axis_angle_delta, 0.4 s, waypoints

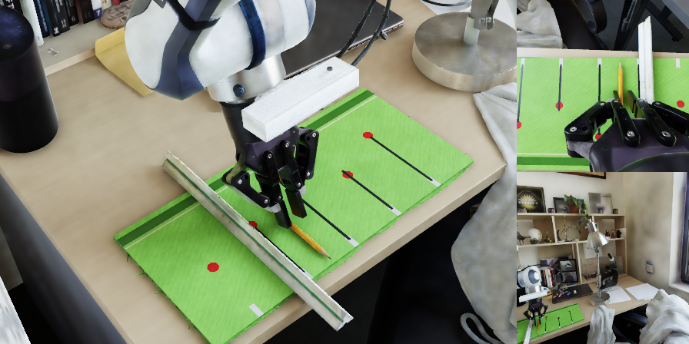R 432 249 31, -26 -33 -91, -77 63 -1, 20. Camera -151 173 701, 69 13 -71, 18 -98 -1

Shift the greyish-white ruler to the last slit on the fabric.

position: -1.6 3.3 3.0; rotation: 0.78 -0.62 0.00 16.7; gripper: 2.7
